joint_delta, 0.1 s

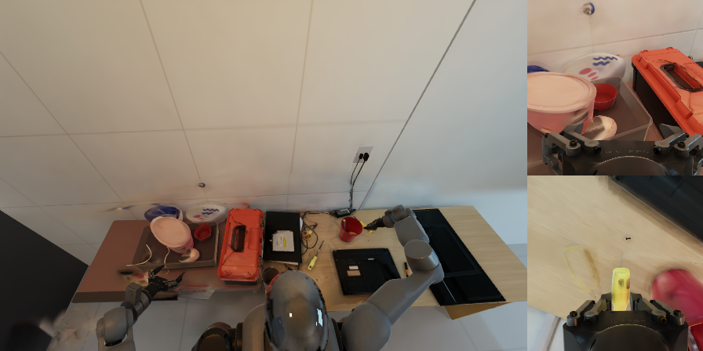R joints 40 32 -114 44 -104 15 53, 572 -590 73, 34 21 -92, -52 85 -1, 24. L joints 130 -52 -111 -121 -52 34 51, 302 461 273, 78 -30 -55, -36 -93 0, 103. Camera -75 68 1272, 68 -3 -73, -5 -100 -1

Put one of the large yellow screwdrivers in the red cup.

R522501492507481503508476
